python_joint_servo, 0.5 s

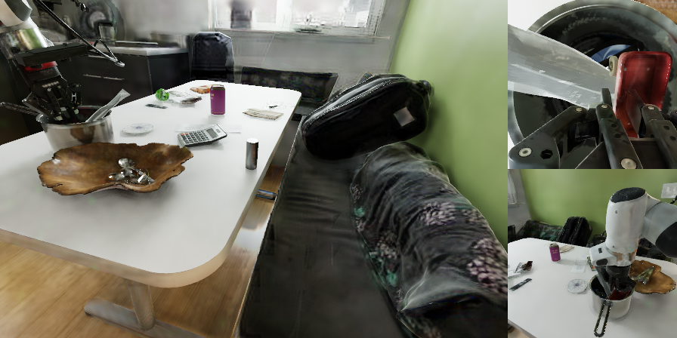R joints 21 24 13 -128 -43 149 -31, 462 288 88, 19 -19 -96, -97 -20 -15, 22. Camera 260 -494 331, 70 53 -49, 63 -78 6
arm.servo_j([0.370, 0.419, 0.227, -2.227, -0.743, 2.607, -0.543])
arm.gripper.move(0.022)

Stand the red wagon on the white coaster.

arm.servo_j([0.371, 0.420, 0.226, -2.226, -0.747, 2.611, -0.539])
arm.gripper.move(0.000)
